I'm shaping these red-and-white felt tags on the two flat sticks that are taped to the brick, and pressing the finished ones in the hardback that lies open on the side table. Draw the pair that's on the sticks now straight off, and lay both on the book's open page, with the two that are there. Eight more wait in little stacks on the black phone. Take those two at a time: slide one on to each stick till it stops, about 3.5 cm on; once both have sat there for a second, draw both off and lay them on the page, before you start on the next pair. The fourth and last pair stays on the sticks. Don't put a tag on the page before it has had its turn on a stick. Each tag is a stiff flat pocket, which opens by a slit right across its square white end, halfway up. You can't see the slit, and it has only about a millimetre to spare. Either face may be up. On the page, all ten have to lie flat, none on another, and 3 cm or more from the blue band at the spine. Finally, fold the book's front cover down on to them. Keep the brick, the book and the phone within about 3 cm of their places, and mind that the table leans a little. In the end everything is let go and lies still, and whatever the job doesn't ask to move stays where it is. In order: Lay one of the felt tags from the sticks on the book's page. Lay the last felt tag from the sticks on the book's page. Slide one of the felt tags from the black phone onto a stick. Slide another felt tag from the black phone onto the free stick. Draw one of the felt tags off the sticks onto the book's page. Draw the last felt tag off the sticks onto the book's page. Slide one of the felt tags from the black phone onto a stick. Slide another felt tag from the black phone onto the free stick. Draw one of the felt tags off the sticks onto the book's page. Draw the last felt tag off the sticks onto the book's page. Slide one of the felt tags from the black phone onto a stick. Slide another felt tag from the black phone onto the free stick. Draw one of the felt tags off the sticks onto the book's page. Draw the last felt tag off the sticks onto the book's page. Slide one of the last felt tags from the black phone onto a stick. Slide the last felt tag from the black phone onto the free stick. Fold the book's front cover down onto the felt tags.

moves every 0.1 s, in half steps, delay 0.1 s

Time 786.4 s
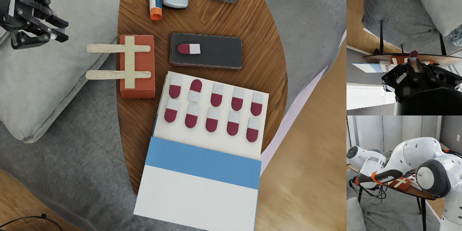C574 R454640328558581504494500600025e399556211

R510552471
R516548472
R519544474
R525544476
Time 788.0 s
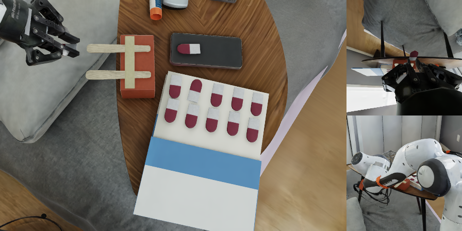C574 R457648325558581503496499600025e401556211

R500494500
R500494500
R500494500
R500496500
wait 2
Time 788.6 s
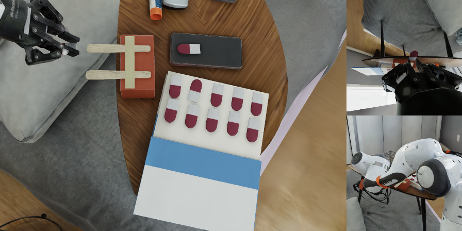C574 R457647325559581503496499600025e401556211

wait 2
R506500499
R510502499
R516502501
R521502501
R524502504
R527502506
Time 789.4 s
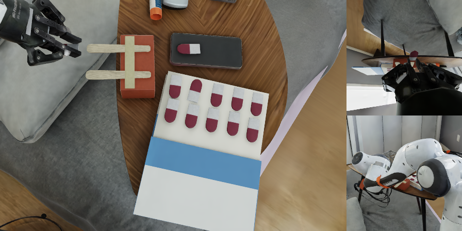C574 R459647324559580502497499600025e401556210

R521502509
R514502512
R508504513
R506504513
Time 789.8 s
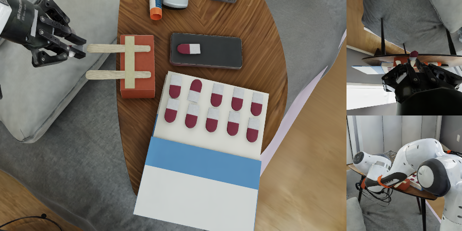C574 R461647324560580502498499600025e402556210

R507504512
R503504509
R501504506
hold
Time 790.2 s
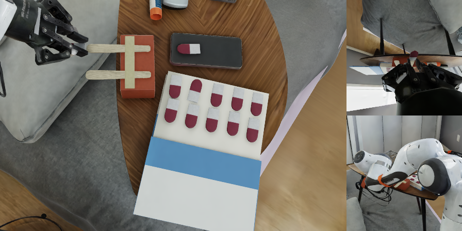C574 R462647325559581503497499600025e403557211

hold
hold
R498496499
R498496499
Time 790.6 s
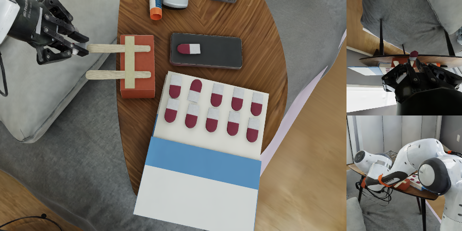C574 R462648325558581503496499600025e404557211

R499496497
R501498496
R503498495
R503498495
R501498496
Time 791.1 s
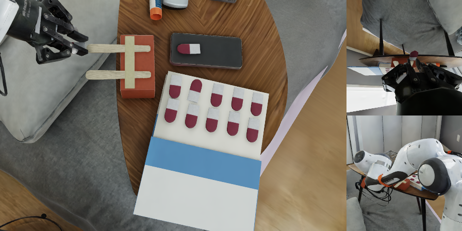C574 R462648326558581503496499600025e404557211

R499496497
R499496497
R499498497
hold
hold
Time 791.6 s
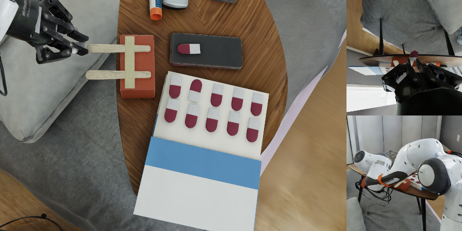C574 R462647325559581503496499600025e404557211

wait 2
R502502497
R504502498
R507502497
R508502498
R509500501
R509500501
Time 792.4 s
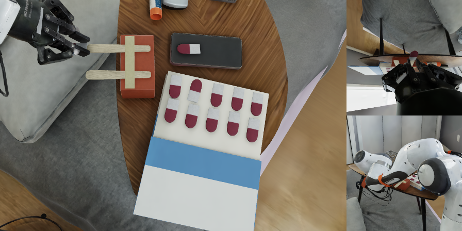C574 R463648325559581502497499600025e404557211

R506500502
R505500503
R502500504
R502500504
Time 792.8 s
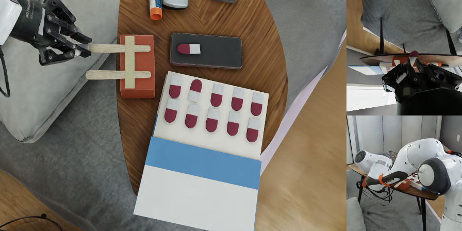C574 R463648325559581502497500600024e404557211

R502500504
R502500504
R502500504
R502500504
R502500504
R502500504
R502500504
R502500504
R502500504
R511500505
R521500504
R521500504
R525500502
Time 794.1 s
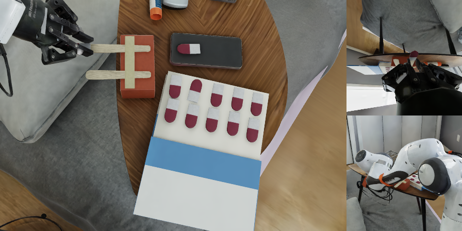C574 R465648325559581502497500600024e405558211

R525500502
R523500501
R516500501
R516500501
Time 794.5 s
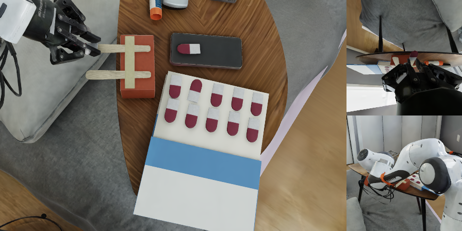C574 R468648325559581502497500600024e407559211

R515500503
R518500502
R516500501
R511500502
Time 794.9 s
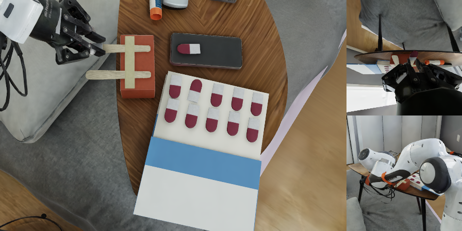C574 R470648325559581502497500600024e408559212

R506500502
R506500502
R506500502
R506498502
R506500502
R506498502
R506498502
R506498502
R506498502
R506498502
R506498502
R506498502
R506498502500498500516
R506498502500498500516
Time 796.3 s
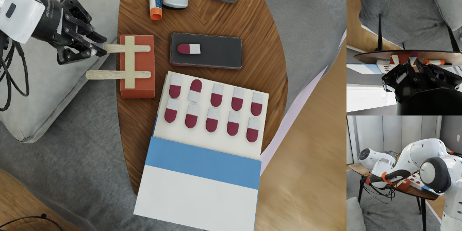C574 R471648325559581502496500600024e409559212

R506498502500498500516
R500502500500500500508
R490506501
R486506500
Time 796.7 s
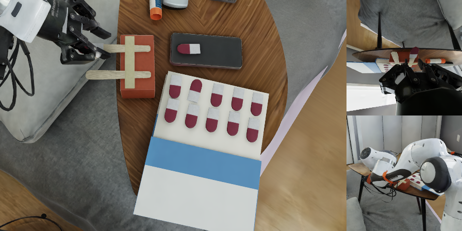C574 R473647325559581502496500600040e409560212

R486504500
R487502501
R489502498
R493502496
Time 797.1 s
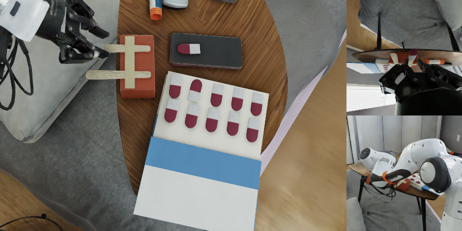C574 R472648326559581503495500600040e409560212

R497502493
R500480493
R502458494
R525444495
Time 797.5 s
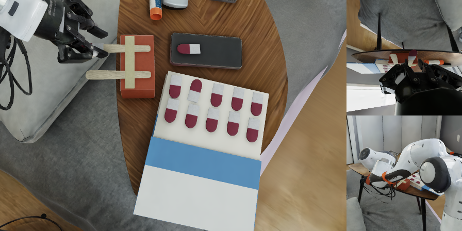C574 R472648326559581503495500600040e409560212

R549434498
R574450500498504503500
R589472503498506506500
R597494509497506508500
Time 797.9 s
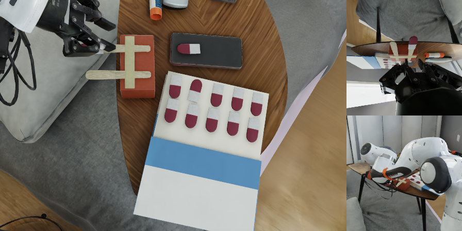C574 R478640326562579503496499600040e409560211

R571508513499502509500
R573514519497502508500
R580510524
R593504525496502502500
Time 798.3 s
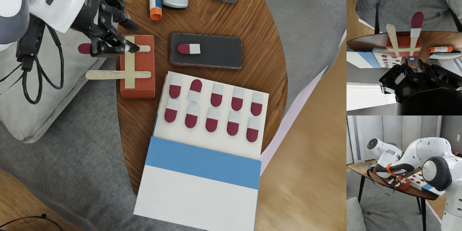C574 R489640326559580501499499600040e415563212

R576502523
R580504524
R586504525499502502500
R598500526
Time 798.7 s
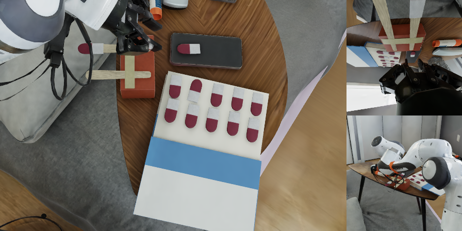C574 R500641327559581500501499600040e421568215

R578500523e546556532
R581506522497502501500e546564535
R581510522
R580510524
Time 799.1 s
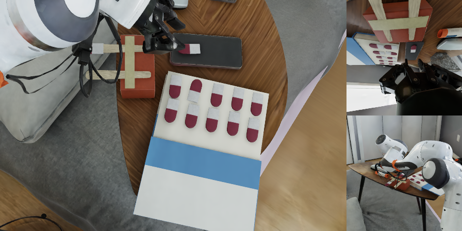C574 R512643328560580499502499600040e427575218

R566520524
R550528518498500503500
R535530516
R526524515
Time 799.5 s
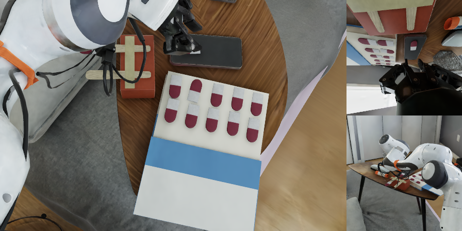C574 R520648330558581499503499600040e432582222

R520516513
R516510513
R514506512
R512504510
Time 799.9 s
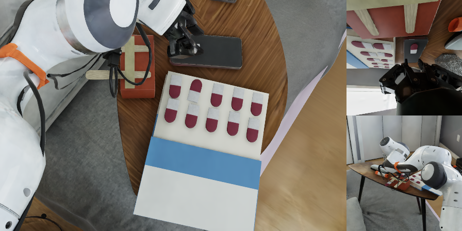C574 R521652330557582498503500600040e433584223

R513506509
R513504509
R513500509
R512496510
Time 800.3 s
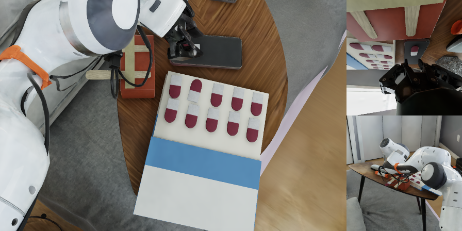C574 R521654330557582498503501600040e433585223

R512490510
R512488510
R510490511
R508492510
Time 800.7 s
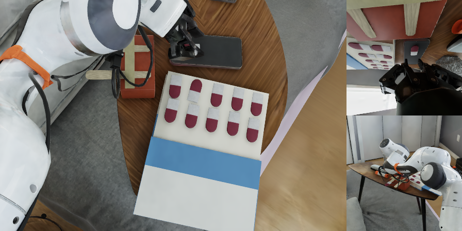C574 R521654331558582498503501600040e433586224

R506498506
R505500503
hold
hold
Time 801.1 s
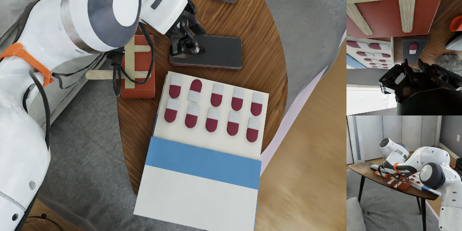C574 R522653332558581498503500600040e433586224

hold
hold
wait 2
R497510501500496500500
R496518502500492500500
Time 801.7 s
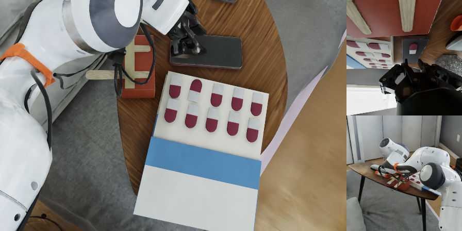C574 R522654332558581498503500600040e434586225

R493526503500490500500
R494524498500492500500
R493524493500492500500
R491522492500492500500
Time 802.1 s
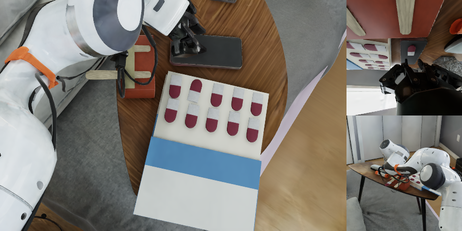C574 R522656334559581501499499600040e434587224

R492522490500490500500
R490520489500492500500
R490518489
R490518489
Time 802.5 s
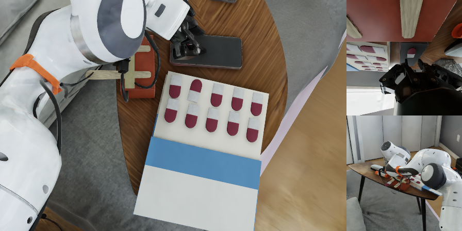C574 R523659334559581504495499600040e435587224

R490514489
R490510489
R492508487
R493506488
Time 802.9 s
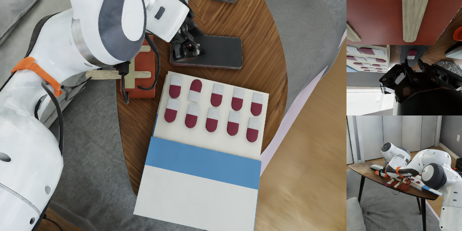C574 R522660334558581504494499600040e435588223

R493506488
R493504488
R492500490
R493494493
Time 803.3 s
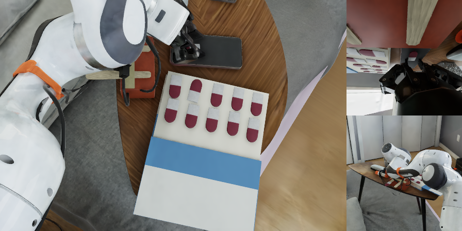C574 R522661333558581504493499600040e436587223

R492494495
R495494497
R497496498
hold
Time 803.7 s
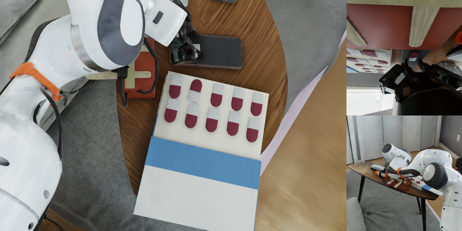C574 R521661333558581504493499600040e435586222

hold
hold
hold
R502500501500500500460
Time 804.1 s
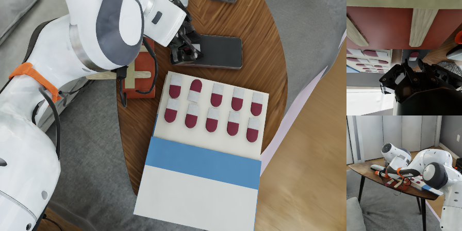C574 R521660332559581504494499600040e435586222

R502500501500500500460
R501500503500500500464
R501500503500500500474
R501500503500500500476
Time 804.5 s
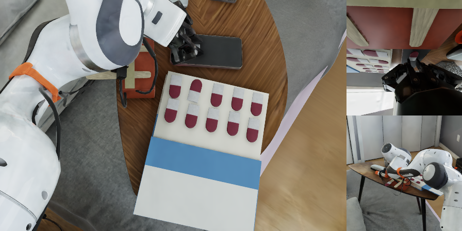C574 R521660332559581504494499600024e435586222

R501500503500500500476
R502500501500500500476
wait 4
R502484501
R502468501
R504436501
R507410497
R473396482
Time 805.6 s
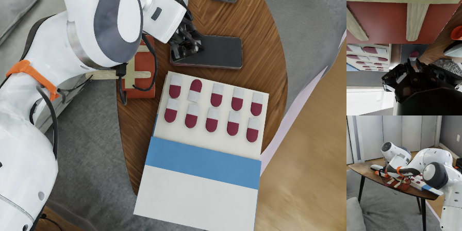C574 R522656333560580505494498600024e434585221

R440396471495502504490
R411426461494502506490
R393460452492500505490
R389490444492500505490
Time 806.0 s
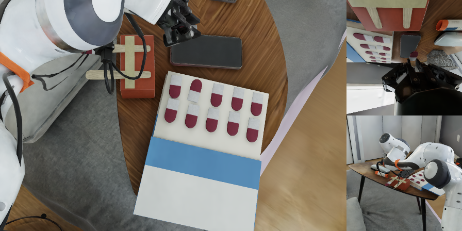C574 R516641333560580507494496600024e430578218

R414506446493502503490
R416510445493504503490
R414510446
R402508448
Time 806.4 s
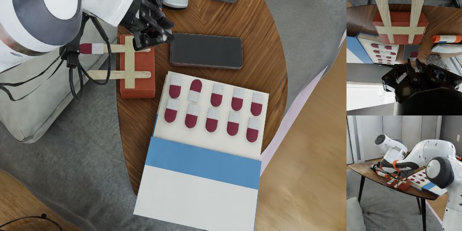C574 R502640328560580504494499600024e424569213

R420504455e451452461
R419502452e445450459
R415504451
R407506449
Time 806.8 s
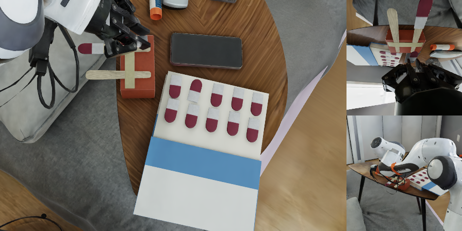C574 R492639325560580504494499600024e418564209

R424506455
R422504454
R419504452
R409506450
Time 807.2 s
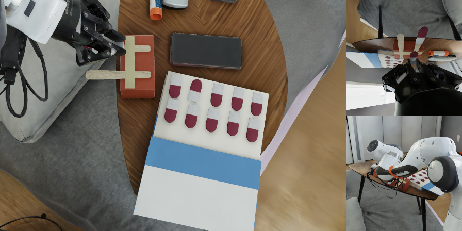C574 R480639321559581504494499600024e410558205

R429506456
R429504451
R425506451
R421506449
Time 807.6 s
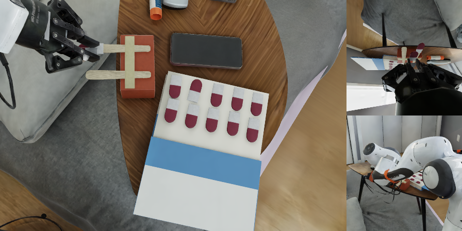C574 R468639318557582506494498600024e396553204

R448502452495504492490
R463508454494506487490
R471514460495504490490
R475524469
